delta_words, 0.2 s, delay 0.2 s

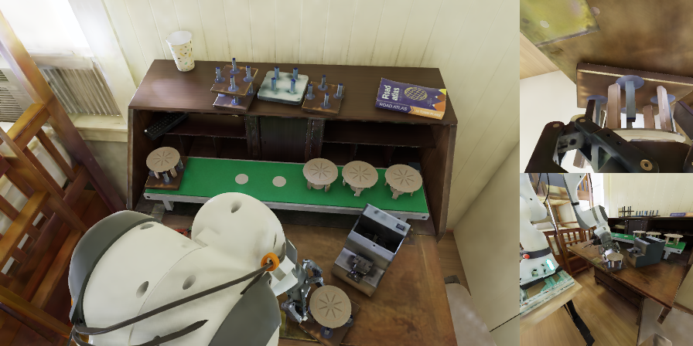R 114 919 300, 56 77 -31, 47 0 88, 87. Camera 947, -3 77 63, 100 4 0

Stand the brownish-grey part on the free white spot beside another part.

R right 3 down 10 away 4 cw 1 open 1
